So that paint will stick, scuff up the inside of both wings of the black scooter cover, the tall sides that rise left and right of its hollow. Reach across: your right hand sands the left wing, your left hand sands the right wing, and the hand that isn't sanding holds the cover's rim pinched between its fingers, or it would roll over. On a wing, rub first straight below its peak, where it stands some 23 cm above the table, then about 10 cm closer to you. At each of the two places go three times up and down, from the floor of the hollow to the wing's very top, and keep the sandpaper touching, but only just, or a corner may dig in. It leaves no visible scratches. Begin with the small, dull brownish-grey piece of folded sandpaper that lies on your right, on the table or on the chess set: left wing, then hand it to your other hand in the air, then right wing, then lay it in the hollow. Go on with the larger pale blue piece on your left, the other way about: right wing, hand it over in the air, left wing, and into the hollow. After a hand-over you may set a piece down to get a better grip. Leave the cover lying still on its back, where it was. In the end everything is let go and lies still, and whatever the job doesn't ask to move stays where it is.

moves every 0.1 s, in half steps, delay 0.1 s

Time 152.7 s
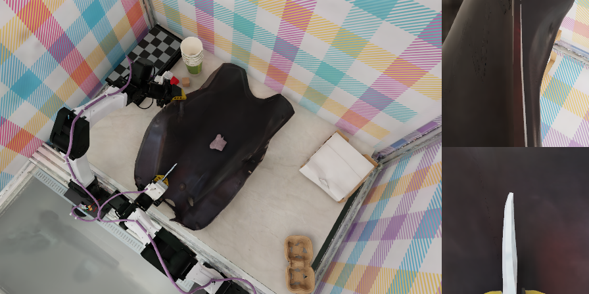C573 R449798313551533579575528440007 L468780383589545494545416531009

R453348534536496543494
R455340530544498549494
R460340526551502554494
R458362522547502552494
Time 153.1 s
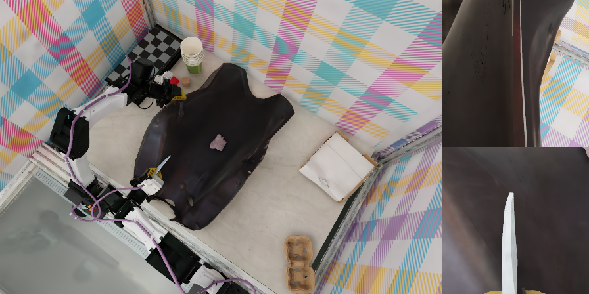C573 R444784317547531583569545444007 L468780383589545494545416531009

R460378521546502551494
R459420529535500538494
R457454539525498529494
R480486522506498508494
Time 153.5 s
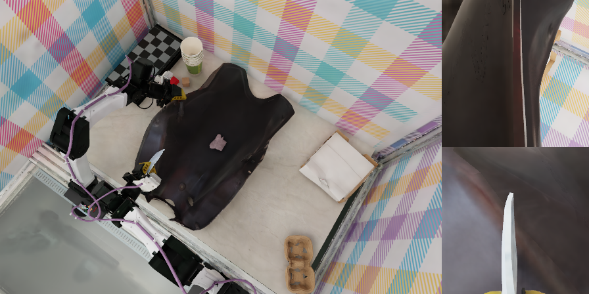C573 R440776320543527586561562450007 L468780383589545494545416531009

R501524502491496487494
R521542485481496474494
R529554475476496468494
R531570468472496466494
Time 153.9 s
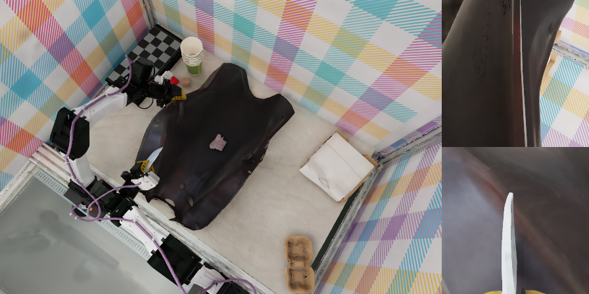C573 R439777321543526586562561451007 L468780383589545494545416531009

R533584464469496466494
R533600464466496466494
R531614468467498468494
R534618466467498468494
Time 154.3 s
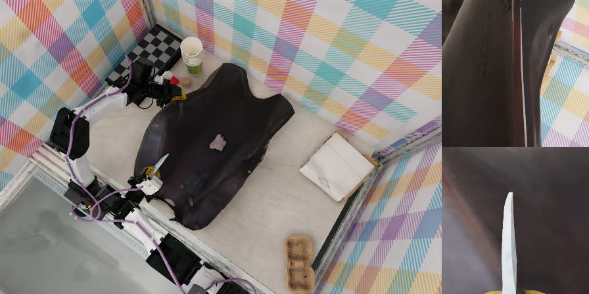C573 R444784317547527584569548446007 L468780383589545494545416531009

R546626461462496467494
R540588464470498473494
R531540471480498483494
R520478496504504515494
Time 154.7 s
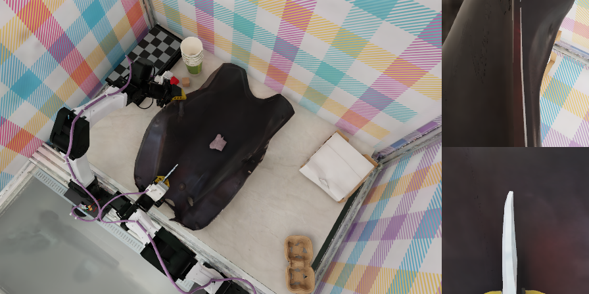C573 R450801311552533579576525440007 L468780383589545494545416531009

R519436510523508543494
R530418529536514561494
R533408545547518573494
R539430556548522575494
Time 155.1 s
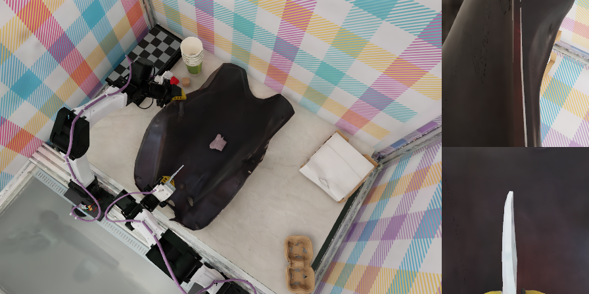C573 R456798312552536577569536437007 L468780383589545494545416531009

R545456559545522572494
R549472564547522571494
R550470565550522571494
R551486572551524569494
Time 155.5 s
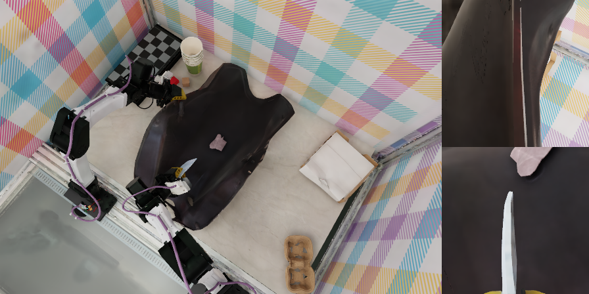C573 R468796320554538575546561436007 L468780383589545494545416531009

R551502575551524567494
R541522576545518556494
R531548573535510544494
R507536552526502530494
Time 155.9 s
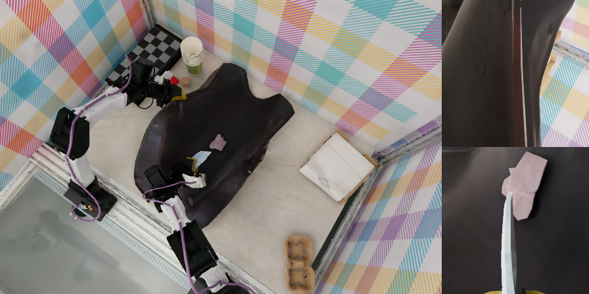C573 R479800329556539573519580443007 L468780383589545494545416531009

R490508535522496523494
R481486521520494517494
R485486516516494513494
R485488513512496511494
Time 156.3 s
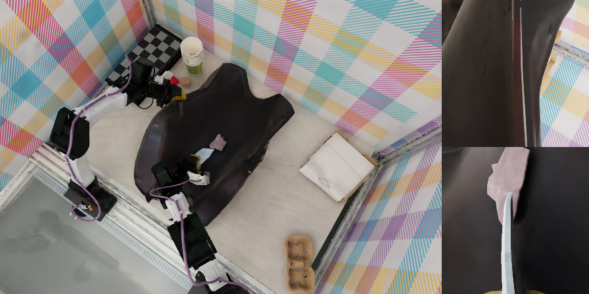C573 R481805333554539574512584447007 L468780383589545494545416531009

R488488513512496511494
R488488513511496509494
R489490509509496508494
R494490505507498505494
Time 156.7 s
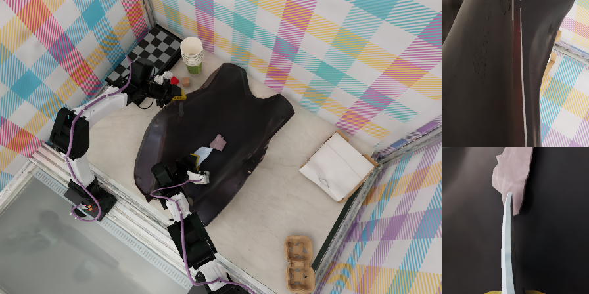C573 R480804334552539576510586449007 L468780383589545494545416531009

R498492501
R500492503
R500494500
R502494499
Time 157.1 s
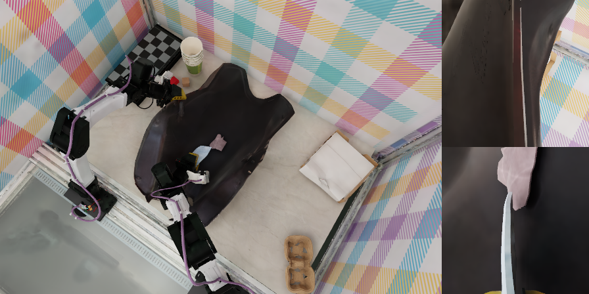C573 R479804335550538578509587451007 L468780383589545494545416531009

R502496499
R502496499
R502496499
R502496499
R502496499
R502496499
R502496499
hold
R502496499
R502496499500502497518
R502496499500502497518
R500496500500502497514
hold
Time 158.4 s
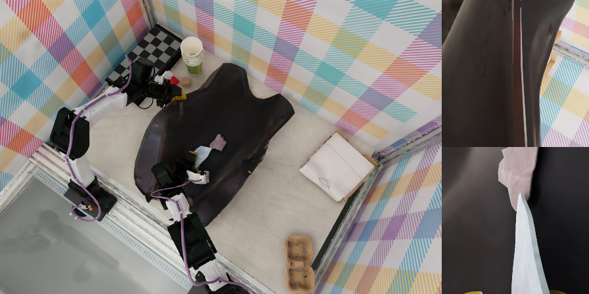C573 R479804335551538577509587452023 L468780383589545494545416531009

R491484484502502499500
R482470466504502499500
R470476452495492494500
R461486444488482489500
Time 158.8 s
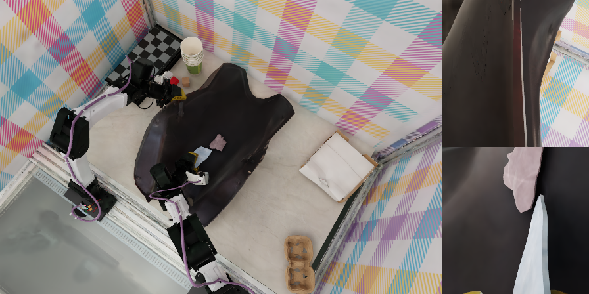C573 R478801333551536578509588453023 L468780383589545494545416531009

R459498433479472481500
R458504423472464474500
R471464425477460473500
R483422436482458476500
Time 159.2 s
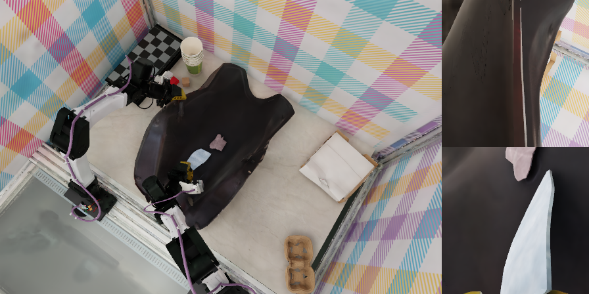C573 R472798322544538582521584450023 L468780383589545494545416531009

R507386455490462479500 L502510496497498503491
R517374467496466480500 L503520495495494504491
R524382472498468476500 L508520491495494504491
R528394474497468471500 L512520490495494504491
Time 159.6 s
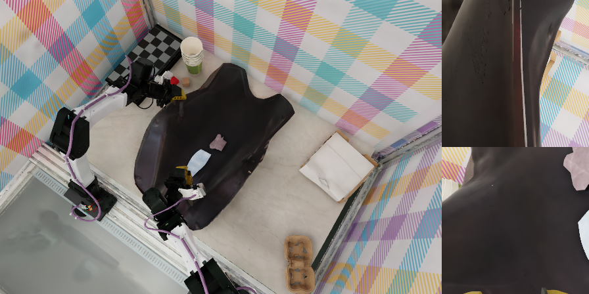C573 R473776315533532589532585458023 L468780383589545495544416531009

R523410481497470469500 L518510484497498503491
R514420488498472470500 L526500481498502501491
R500460497493476477500 L524502482
R490488503490482482500 L523504483
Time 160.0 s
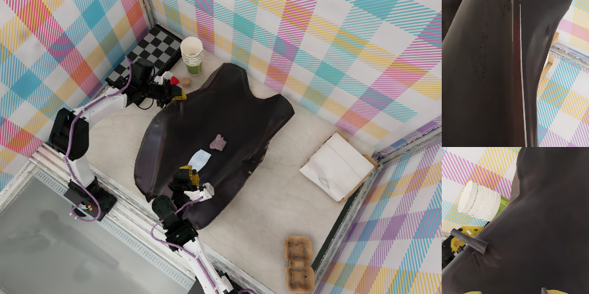C573 R479758312528524593543583466023 L469779383589545496544416532009

R484502506491484489500 L521504485
R484500506494488492500 L520504483
R485498507496488495500 L520504483
R485496507497490497500 L521504485
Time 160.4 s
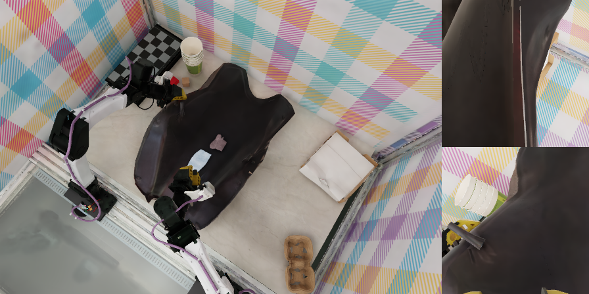C573 R479758311526525593549580465023 L469779383589545496544416532009

R488494508499492498500 L521504485
R492494506 L521504485
R495494504 L521504485
L521504485
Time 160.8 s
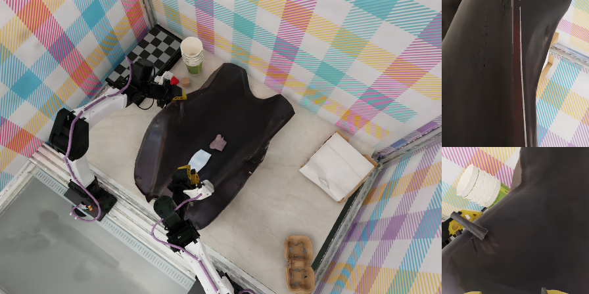C573 R477757312522526594551579466023 L469779383589545496544416532009

L520506483
L518506484
L518506484
L520506483
R537480516503502513536 L518506484
R574458532508504525536 L518506484
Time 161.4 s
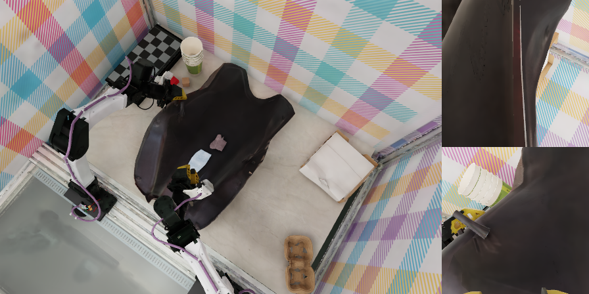C573 R478757313522526594551579466040 L469779383589545496544416532009

R606436544514506532520 L520506483
R608420544518500537500 L518506484
R601428548517494535500 L518506484
R597444552513490534500 L520506483
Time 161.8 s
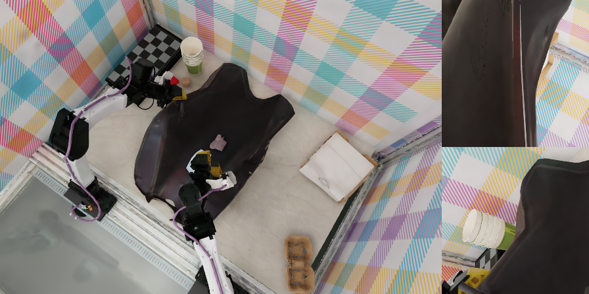C573 R498749320528524593538586466059 L469779383589545496544416532009

R598444522515488530500 L520506483
R600442497518488527500 L518506484
R597474460514488525500 L518506484
R592494435512488527500 L520506483
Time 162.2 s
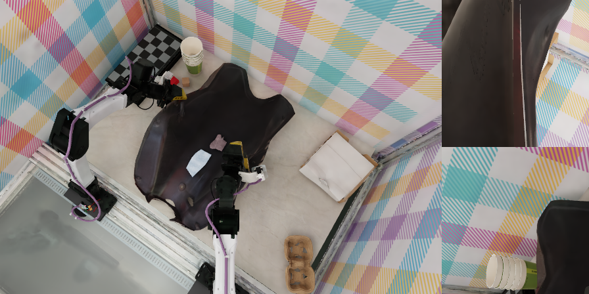C573 R521741323529522593526592470059 L469779383589545496544416532009

R587542442500488531500 L520506483
R582600464487486537500 L518506484
R568630500478478545500 L518506484
R555636522477472551500 L518506484
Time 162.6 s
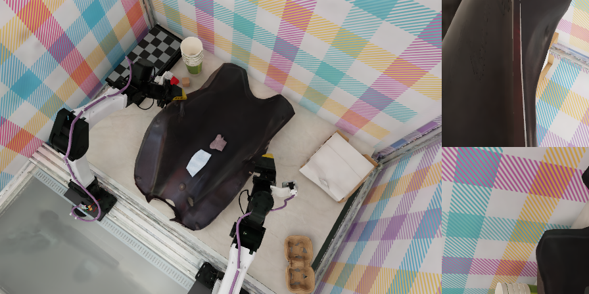C573 R542744314529524592515594471059 L469779383589545496544416532009

R543636532480468557500 L518506484
R538624536485466560500 L518506484
R535610541493464563500 L518506484
R530608545496464566500 L520506483
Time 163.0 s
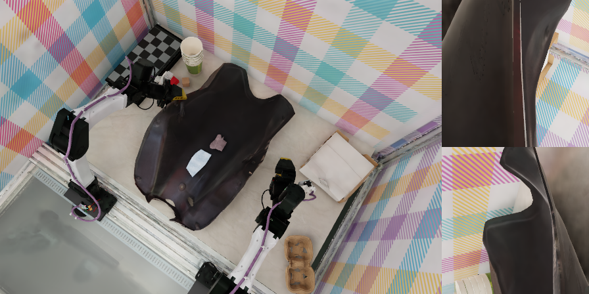C573 R555769318511544589492590456059 L469779383589545496544416532009

R479596552500454568500 L518506484
R429582558504444567500 L518506484
R388542553506446550500 L518506484
R371510549507454533500 L520506483
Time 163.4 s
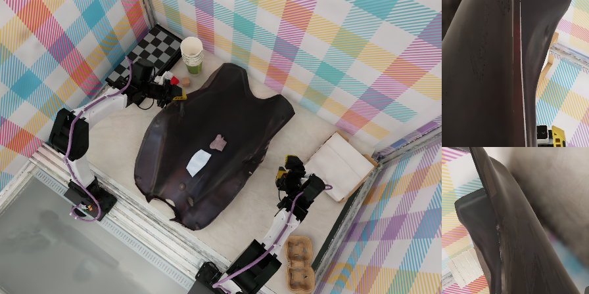C573 R555789326478546586473582449059 L469779383589545496544416532009

R376474537510462515500 L518506484
R396456528512468505500 L518506484
R436460515510480502500 L518506484
R464464507510488502500 L518506484
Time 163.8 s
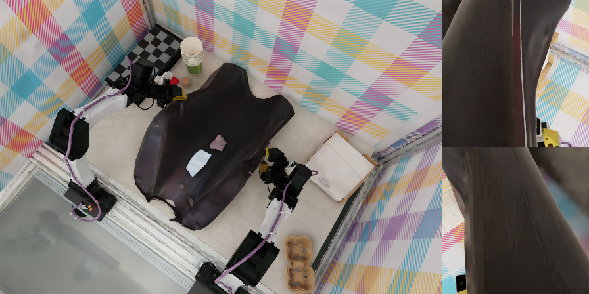C573 R540788332462543582477582447059 L469779383589545496544416532009

R479468500507494502500 L518506484
R483470499507494502500 L518506484
R483470499507494502500 L518506484
R483472499507494502500 L518506484
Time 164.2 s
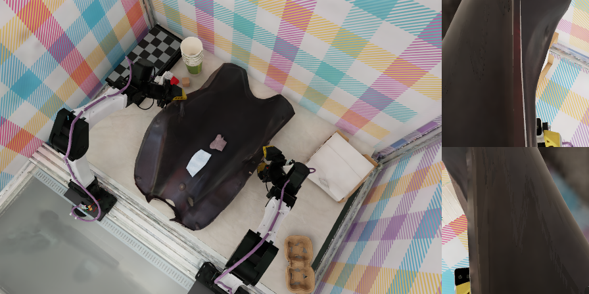C573 R539787332461542582478582447059 L469779383589545496544416532009

R486474499507496502500 L518506484
R490484498 L518506484
R493494498 L518506484
R494502500 L518506484
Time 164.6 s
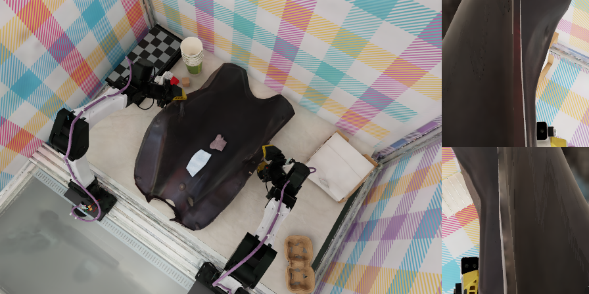C573 R538783332460540582479584450059 L469779383589545496544416532009

R497506500 L518506484
R497506500 L518506484
R500506500 L518506484
R500506500 L518506484
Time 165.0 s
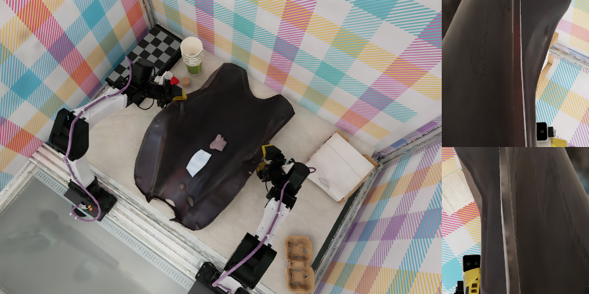C573 R537783332459539582478584450059 L469779383589545496544416532009

R500506500 L518506484
R500508500 L518506484
R500506500 L518506484
L518506484
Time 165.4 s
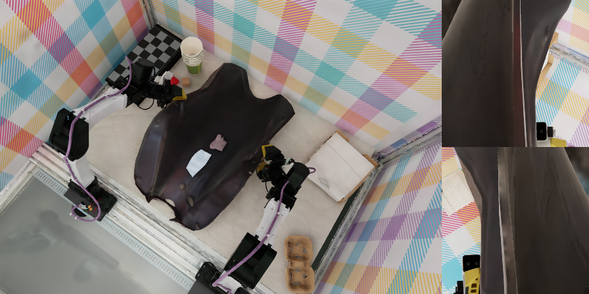C573 R537783332459539583479584450059 L469779383589545496544416532009

L518506484
L518506484
L518506484
L518506484
L518506484
L518506484
L518506484
L518506484
R500502500497500500460 L518506484
R500502500497500500460 L518506484
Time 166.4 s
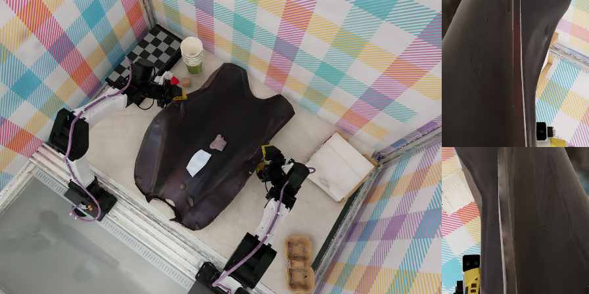C573 R537783332459539583479584450050 L469779383589545496544416532009

R500502500497500500460 L518506484
R502502499497500500479 L518506484
R503502500497500500492 L518506484
R503502500498502501493 L518506484
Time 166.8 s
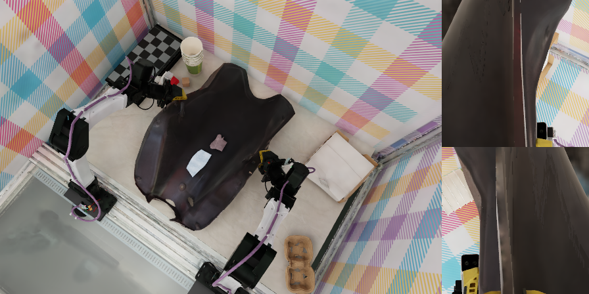C573 R537783332459539582479584450008 L469779383589545496544416532009

R503502500498502501493 L518506484
L518506484
L518506484
L518506484
L518506484
L518506484
L518506484
L518506484
L518506484
R508502501499498498493 L521506482
R517502501500496497493 L523506478498500501492
R520502502500492497493 L525506474498498501492
R520502502500490497493 L525506471498496501492
R518502503500490500493 L524506469500496500492
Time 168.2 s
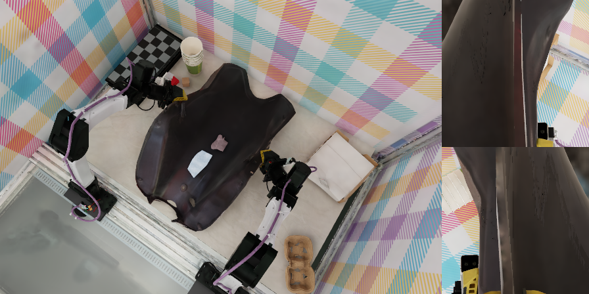C573 R538783332458540582480584449008 L470779382589546497544416533009

R514502504498492501493 L522504471499496498492
R508502504500492503493 L521506475
R503504503 L520504480
L517504483
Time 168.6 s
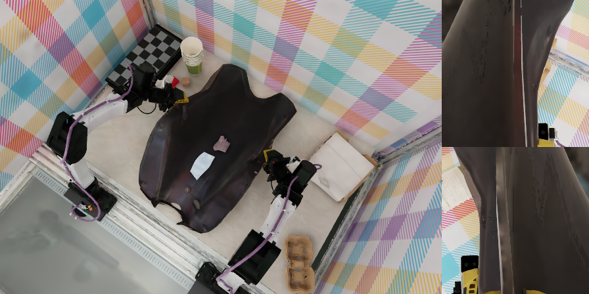C573 R541783332456540580482584449008 L471779380589546500543416534009

R498504501 L517504483
R498504501 L516506481
R498504501 L516506481
R497504503 L516506481
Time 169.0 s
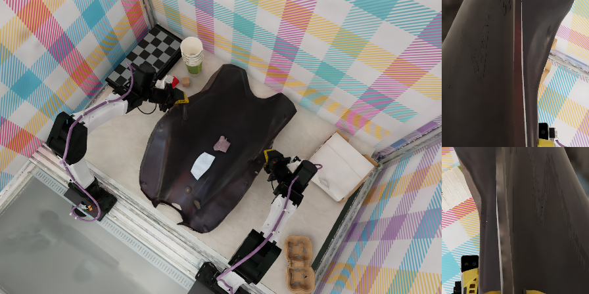C573 R541783332456540580482584449008 L471779380589546500543416534009

R497502503 L515506484
L514506486
L514506486
R497502500 L514506486
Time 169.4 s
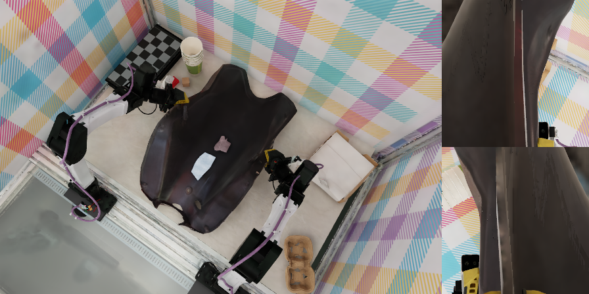C573 R542783333455539580482584449008 L471779379589546500543417534009

R497502500 L514506486
R497502500 L514506486
R497502500 L514506486
L514506486
L514506486
L514506486
L514506486
R497502500498500501540 L514506486499502498540
R497502500498500501540 L514506486499502498540
R497500500500500500540 L512500492499500498540
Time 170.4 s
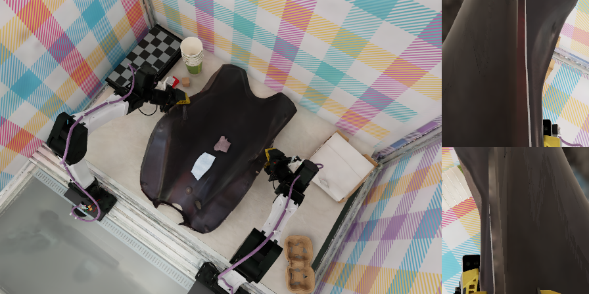C573 R541785333454540579480582447045 L473782374588547496546418534046

R502488499505500496515 L501486520502494496513
R525486492506506495508 L479486547502486496507
R545486485505510493500 L465486567503480495500
R573486472505518493500 L443486588503474495500
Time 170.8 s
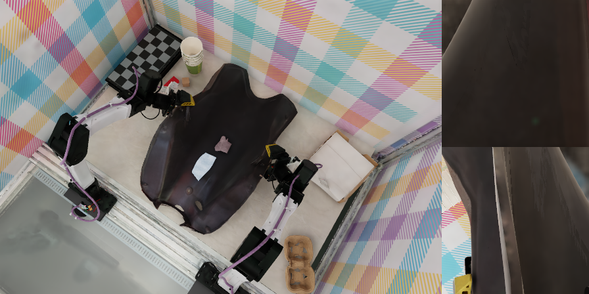C573 R542785332454540579479582446059 L473782374588547495546418534059

R600486460505524493500 L426486605503468495500
R604486456505526493500 L425486600503470495500
R594486457505524493500 L432486587503472495500
R558486472505514493500 L457484560503482495500
